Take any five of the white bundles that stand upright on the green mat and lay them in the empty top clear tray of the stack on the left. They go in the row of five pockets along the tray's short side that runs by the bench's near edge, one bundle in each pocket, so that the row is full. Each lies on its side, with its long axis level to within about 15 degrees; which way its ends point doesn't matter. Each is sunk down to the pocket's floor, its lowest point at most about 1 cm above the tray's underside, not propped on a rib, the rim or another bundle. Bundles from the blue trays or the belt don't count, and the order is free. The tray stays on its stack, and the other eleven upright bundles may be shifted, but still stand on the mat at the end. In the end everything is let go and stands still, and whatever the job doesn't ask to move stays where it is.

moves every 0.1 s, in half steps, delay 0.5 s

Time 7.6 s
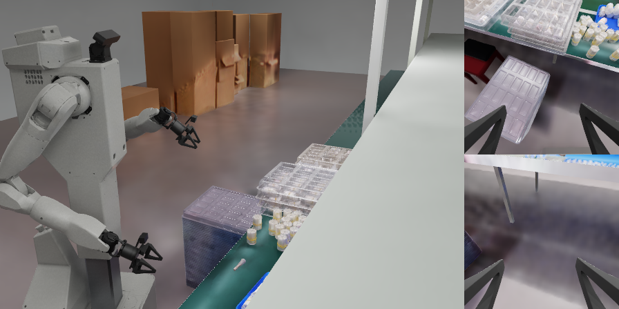C520 R426755613591540488487499401089e282683634 L459669736575565491489499401089e340681799 E500536

B514503488
B518504486
B519505485
B520505485
B520505485
B520505485
B519505486
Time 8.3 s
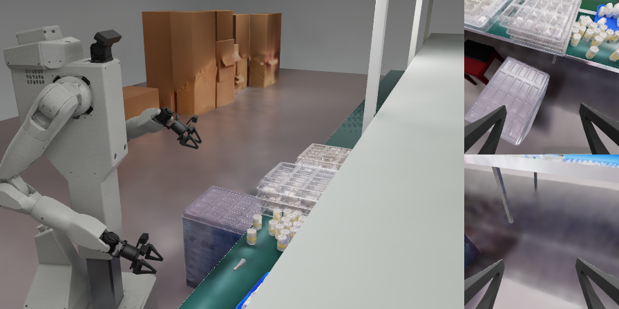C520 R427755612591540487486499401089e283683635 L462669734575565490487499401089e344681799 E500536

B519505486
B519505486
B519505485
B520505485
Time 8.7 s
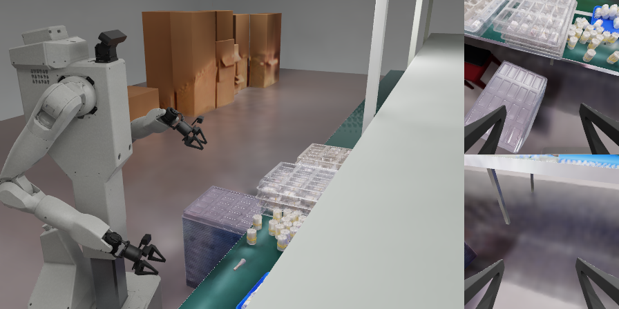C520 R430755610590540484483499402089e286683637 L468669731575565488484499401089e353681799 E500536

B520505485
B520505485
B519506486
B519506486
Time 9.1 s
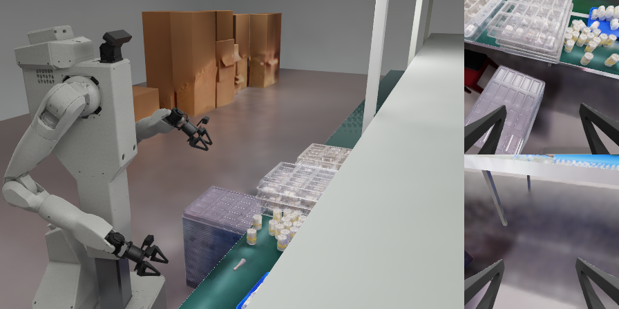C520 R433755607590540481480499402089e290683639 L475669727574565485481499402089e361681800 E500536

B519506486
B519505485
B519505485
B519505485
